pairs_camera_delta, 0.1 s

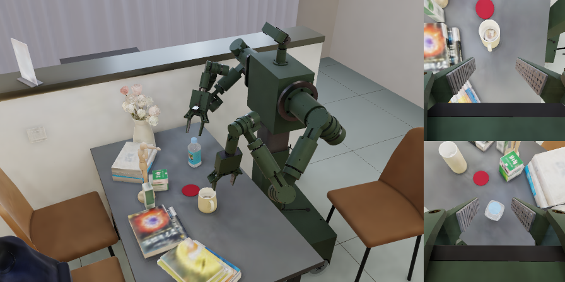R -93 -43 2002, -21 97 11, -91 -24 35, 62. L 46 187 1643, -11 66 74, 91 -24 34, 76. Camera 1302, 0 -83 -56

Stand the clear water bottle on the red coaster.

R: position x=+1 y=+7 z=+5 rotation rx=+0.1 ry=-0.2 rz=-0.1 grip=-1 | L: position x=+0 y=+0 z=+0 rotation rx=+0.0 ry=-0.1 rz=+0.0 grip=+1
